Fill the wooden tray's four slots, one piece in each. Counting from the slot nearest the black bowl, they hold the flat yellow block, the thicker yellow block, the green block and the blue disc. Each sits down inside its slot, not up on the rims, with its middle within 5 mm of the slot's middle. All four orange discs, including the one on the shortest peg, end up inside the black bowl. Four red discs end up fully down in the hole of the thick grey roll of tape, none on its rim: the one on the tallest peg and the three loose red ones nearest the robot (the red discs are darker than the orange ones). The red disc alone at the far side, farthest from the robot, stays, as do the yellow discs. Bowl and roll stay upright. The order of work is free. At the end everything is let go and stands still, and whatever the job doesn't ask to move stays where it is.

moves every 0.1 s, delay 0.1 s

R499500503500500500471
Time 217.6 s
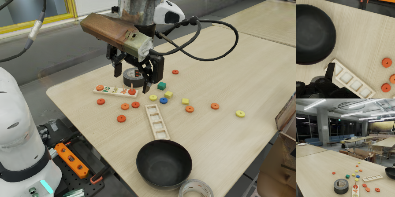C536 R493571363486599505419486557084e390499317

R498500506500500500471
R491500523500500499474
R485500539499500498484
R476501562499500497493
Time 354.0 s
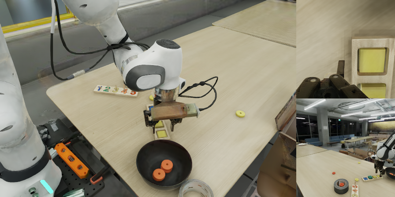C536 R519637391501600502400501491072e438493356

R491424519499543501511
R489438520498549501500
R489455518497551502500
R490475517497553502500
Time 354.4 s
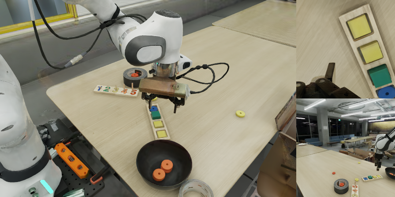C536 R517619399501600503407500536084e428490351

R491489517496553502500
R492495517496554503500
R493497517496554503500
R496497515496548503500
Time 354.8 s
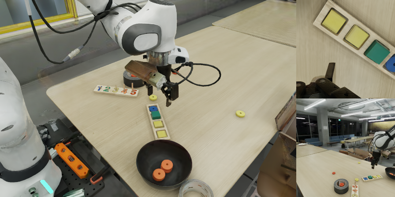C536 R514616406502600503438498579084e426489351

R498498513496543502500
R499499507496531502500
R500499503496521502500
R502499498496512502500
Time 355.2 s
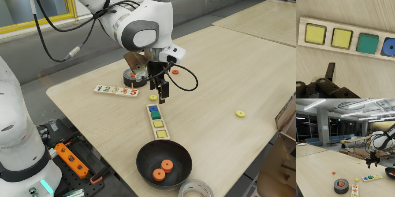C536 R513616410501600503469498595084e426490352

R502498496496507502500
R502498495496504502500
R502498494496503501500
R501498494496502501500
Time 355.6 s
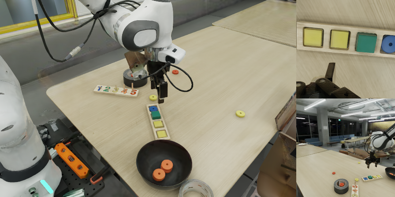C536 R513616411501600503473497596084e427490353

R501498494496502501500
R501498495497501501500
R502498496
R502499497
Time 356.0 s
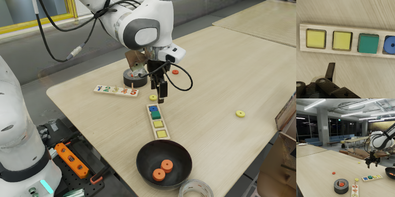C536 R513616410500600500474500597084e427490353

R501500498
hold
hold
hold
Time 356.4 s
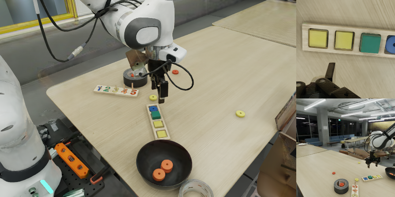C536 R513616409500600500474500597084e427490353

hold
hold
hold
hold
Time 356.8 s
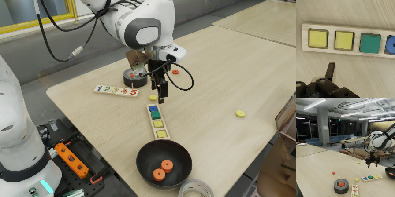C536 R513616409500600500474500597084e427490353

hold
hold
hold
hold
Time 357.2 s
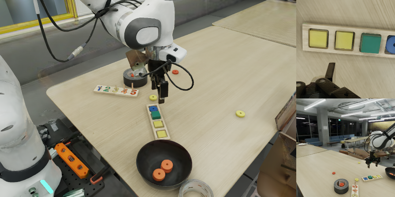C536 R513616409500600500474500597084e427490353

hold
hold
hold
hold
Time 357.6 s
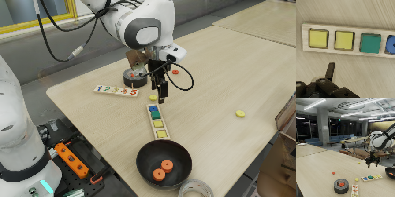C536 R513616409500600500474500597084e427490353

done
